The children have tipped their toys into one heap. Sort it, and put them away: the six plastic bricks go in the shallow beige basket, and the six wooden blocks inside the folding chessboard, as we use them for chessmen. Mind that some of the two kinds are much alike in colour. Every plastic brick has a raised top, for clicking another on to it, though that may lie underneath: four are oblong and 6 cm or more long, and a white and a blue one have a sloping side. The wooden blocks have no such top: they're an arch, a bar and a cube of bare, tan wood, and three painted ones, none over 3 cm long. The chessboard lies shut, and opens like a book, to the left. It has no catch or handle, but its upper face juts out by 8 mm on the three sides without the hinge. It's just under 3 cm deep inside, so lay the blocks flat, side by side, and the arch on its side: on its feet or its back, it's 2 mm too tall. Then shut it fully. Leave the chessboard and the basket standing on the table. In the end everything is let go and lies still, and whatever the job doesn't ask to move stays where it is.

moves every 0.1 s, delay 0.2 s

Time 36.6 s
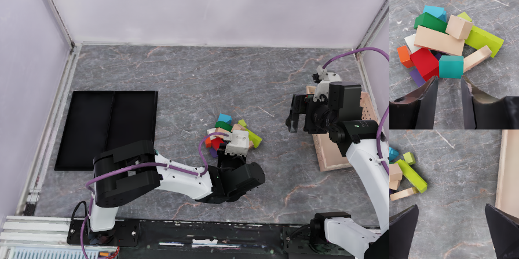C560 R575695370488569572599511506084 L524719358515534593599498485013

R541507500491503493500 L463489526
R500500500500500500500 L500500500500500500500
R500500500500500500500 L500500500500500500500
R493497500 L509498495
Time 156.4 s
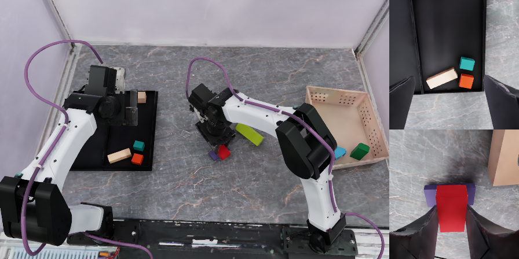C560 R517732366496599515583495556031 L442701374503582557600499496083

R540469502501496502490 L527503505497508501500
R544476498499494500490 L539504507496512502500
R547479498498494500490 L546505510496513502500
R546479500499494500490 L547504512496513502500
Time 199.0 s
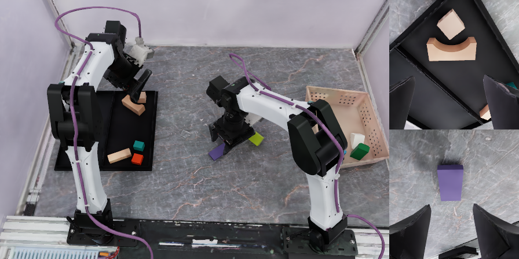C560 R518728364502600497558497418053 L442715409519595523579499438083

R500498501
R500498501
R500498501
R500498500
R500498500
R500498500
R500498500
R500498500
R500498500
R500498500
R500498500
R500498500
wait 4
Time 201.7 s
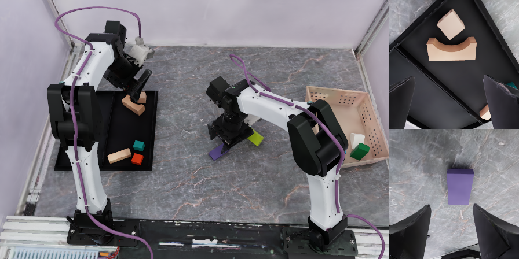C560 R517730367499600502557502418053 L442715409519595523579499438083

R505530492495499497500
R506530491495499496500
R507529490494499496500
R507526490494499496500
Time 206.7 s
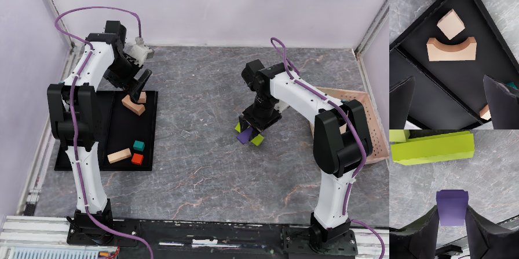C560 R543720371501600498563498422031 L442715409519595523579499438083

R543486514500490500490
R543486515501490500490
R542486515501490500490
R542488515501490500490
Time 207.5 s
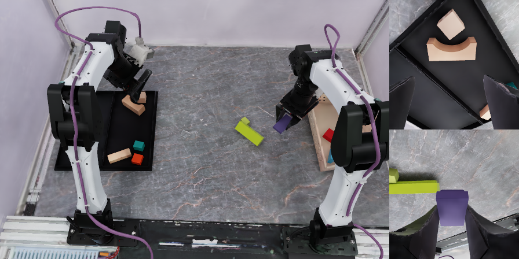C560 R569715378501600499570499428031 L442715409519595523579499438083

R544504515497489499490
R545508514496490499490
R545509515496490500490
R545509515497490500490
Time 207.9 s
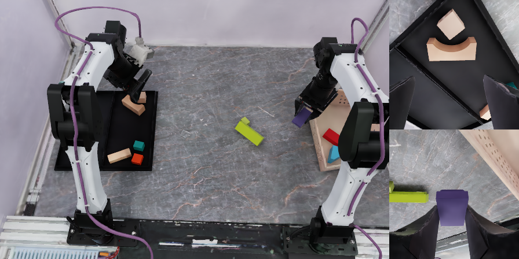C560 R582712382502600502574500433031 L442715409519595523579499438083

R544511515497490500490
R544513515497490500490
R543514515497490500490
R543518514497491500490
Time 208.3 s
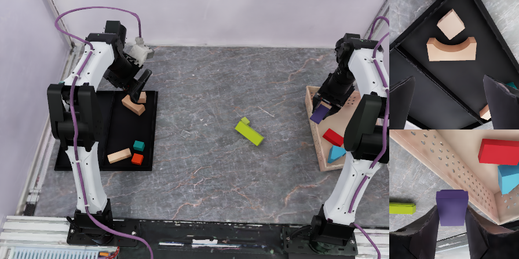C560 R597713386502600501577499437031 L442715409519595523579499438083

R543521514497491500490
R542524514497491500490
R537532513498491500490
R531536511498491501490
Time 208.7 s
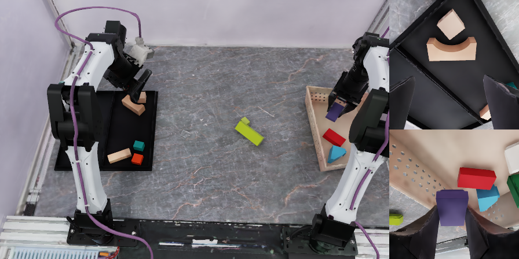C560 R610717389503600501581499441031 L442715409519595523579499438083

R524537510498492501490
R519534512499493501490
R513531512501494500490
R509527512502496500490
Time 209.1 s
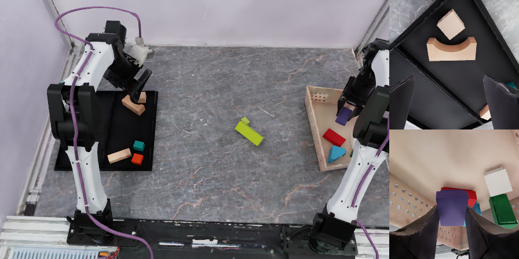C560 R619726390502600497584497446031 L442715409519595523579499438083

R506524511502497500490
R503526506
R502527502
R502529501497499501490
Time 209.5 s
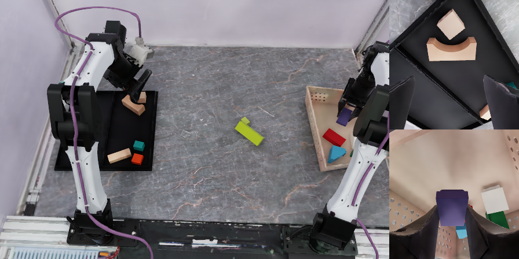C560 R621728392503600501586498449031 L442715409519595523579499438083

R502529501497499501490
R502529501498499501490
R501527500498499501490
R501523500498499502490
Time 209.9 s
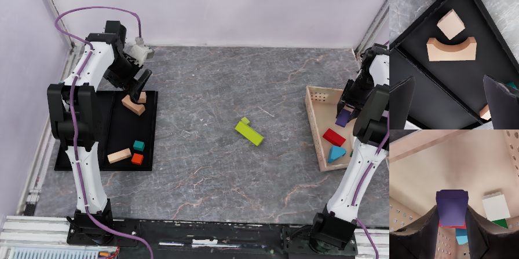C560 R621731393503600501586498449031 L442715409519595523579499438083

R502518502
R502516502
R501516501498499502490
R501516501
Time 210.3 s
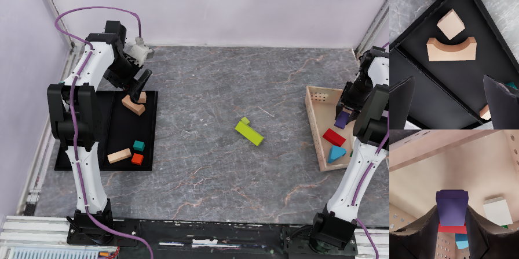C560 R621733392503600501586498449031 L442715409519595523579499438083

R501515501
R500509502
R500501503
R499496504
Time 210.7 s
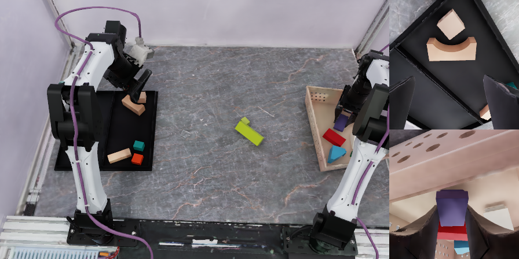C560 R622738391502600497587497450031 L442715409519595523579499438083

R499496503
R500496503
R500496503
R500496503
R500496502
R500497501
hold
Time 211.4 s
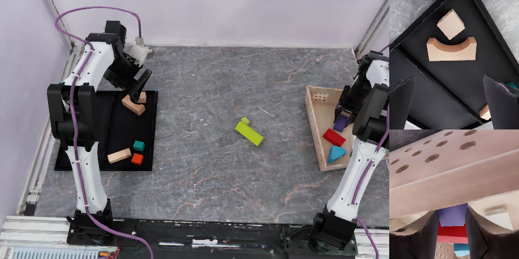C560 R622738392502600499587498450031 L442715409519595523579499438083

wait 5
R500499500500500499518
R500499500500500499518
R500499500500500500518
hold
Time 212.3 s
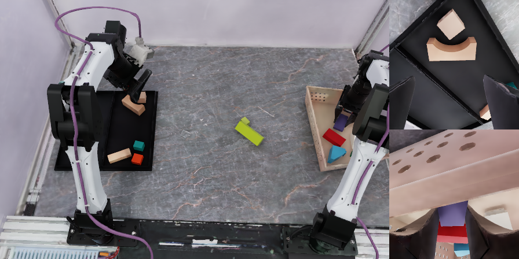C560 R622738392502600499587498450038 L442715409519595523579499438083

hold
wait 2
R500484500
R500469500
R494450499499502500500
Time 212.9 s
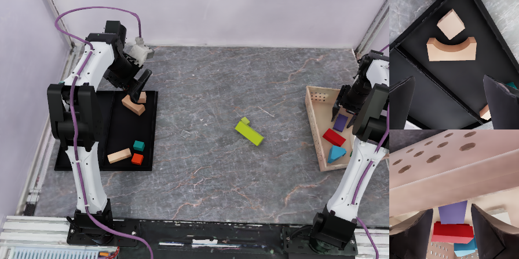C560 R622738393502600499587498450048 L442715409519595523579499438083

R487439495498504501500
R472448490496506502500
R458460487494507504500
R447473487493508504500
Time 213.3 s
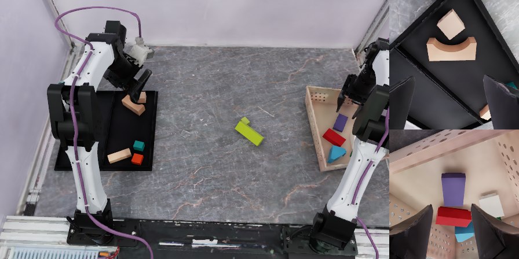C560 R623726396503600502586499449048 L442715409519595523579499438083

R458484490494507504500
R459489492495508503500
R460490493496510503500
R455489494496511502500
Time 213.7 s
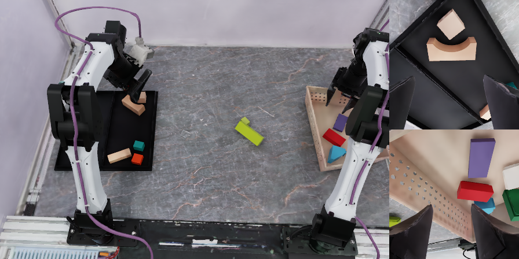C560 R610718395500600498584499446048 L442715409519595523579499438083

R463490494497509502500
R459494493496509502500
R458497492495510502500
R453499491495511503500
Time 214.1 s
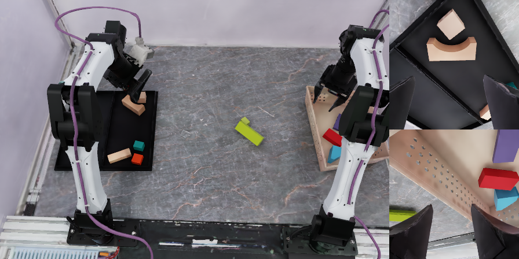C560 R599716396498600497581500441048 L442715409519595523579499438083

R462499490495509502500
R460501489494509502500
R460501491495510502500
R455503491494511502500
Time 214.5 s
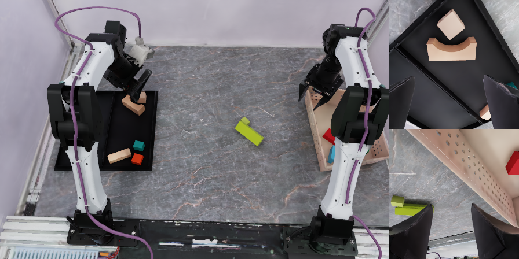C560 R587716397496600496577501436048 L442715409519595523579499438083

R463503490494508502500
R460505490494508502500
R461508491494509502500
R456510491493511502500
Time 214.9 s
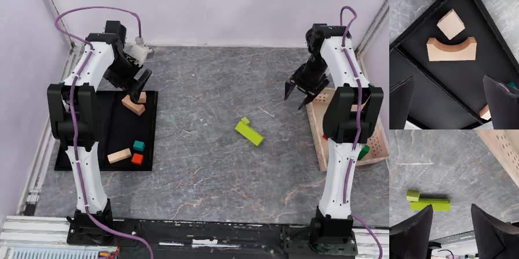C560 R574716397494600496573502432048 L442715409519595523579499438083

R464510491493509502500
R462514492493509502500
R462518494493510502500
R461521495493510501500
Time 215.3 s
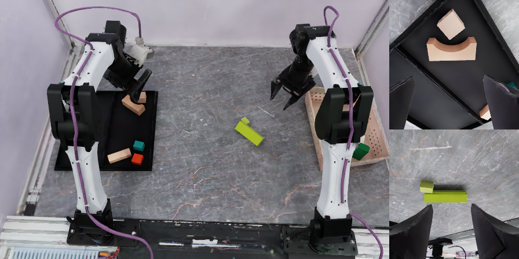C560 R564715397492600495570502428048 L442715409519595523579499438083

R465522496493509501500
R470528496493508501500
R478530497493507500500
R483530497494507500500
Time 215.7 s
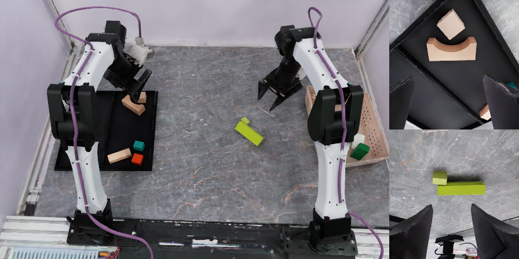C560 R554716396489599494565502424048 L442715409519595523579499438083

R485531495493506500500
R487531493493505499500
R488530492493504499500
R490529491493503499500
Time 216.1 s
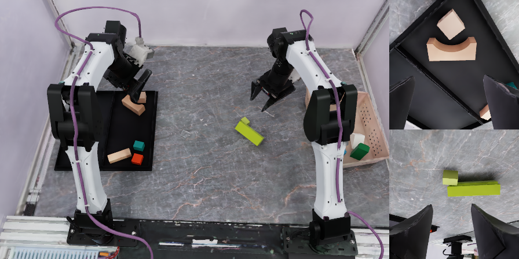C560 R549719398488599495561503421048 L442715409519595523579499438083

R490529491492503499500
R490528491492503499500
R491528491492503499500
R493525490493502499500
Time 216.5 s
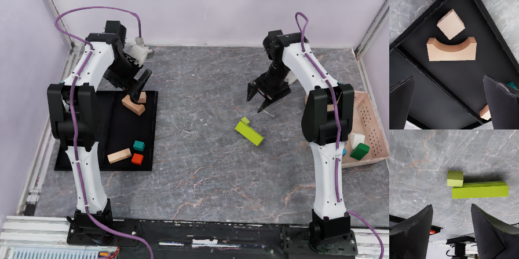C560 R547721398487599495560504420048 L442715409519595523579499438083

R496523490493502499500
R498522490493502498500
R498520490493502498500
R499520490493502498500
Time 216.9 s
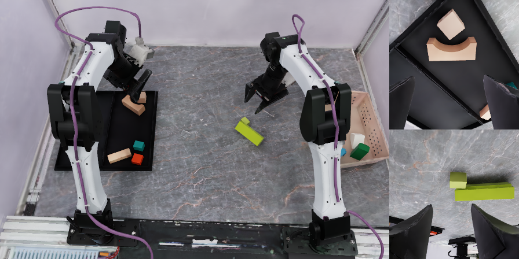C560 R545723398486599494559504419048 L442715409519595523579499438083

R499520490493501498500
R499519490493501498500
R499514493495500499500
R499506496
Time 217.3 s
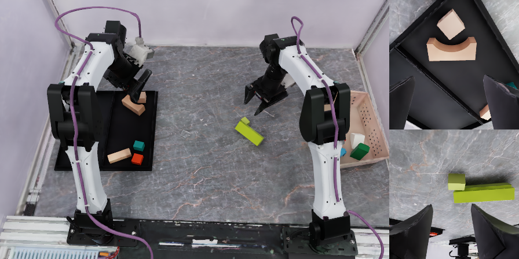C560 R545725397487599492558501419048 L442715409519595523579499438083

hold
R500496500
R500497500
R500497500
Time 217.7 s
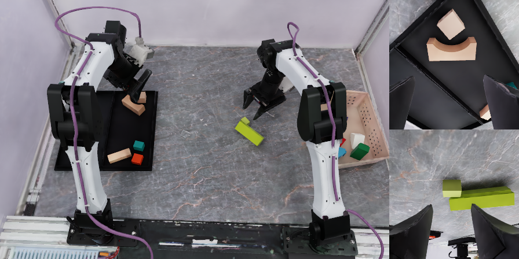C560 R545729395488599488558497419048 L442715409519595523579499438083

R500497500
R501497500
R501497500
R501497500
R501497500
R501497500
R501497501
R501497501
R500497501
R500497501
R500497501
R500497501
R499507499501500500493 L491496488503494499500
R497517498500500500493 L483492477505489498500
R496520498500500500494 L481489473506487497500
R495514501 L475477476511483497500
R495508503 L472473482515480497500
R495506502 L476479482513482497500
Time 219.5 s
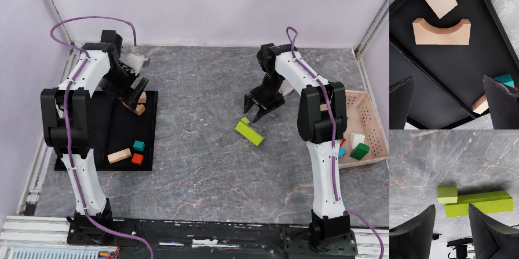C560 R545732394488598486558496419042 L439716401519596523582497444083

R496505501 L475482479512481497500
R496504501 L473482480512480497500
R496504500 L475486480511482497500
R497504500 L473484478511481498500
